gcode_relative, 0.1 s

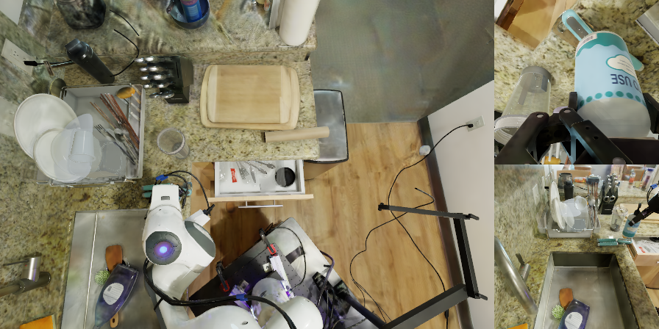R 527 57 349, 49 4 -87, -10 99 -2, 64. Camera 312 -126 1123, 17 -13 -98, -60 -80 0

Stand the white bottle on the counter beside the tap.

G91 G1 X8.2 Y26.4 Z0.2 A0.0 B-0.1 C2.3 S23.8
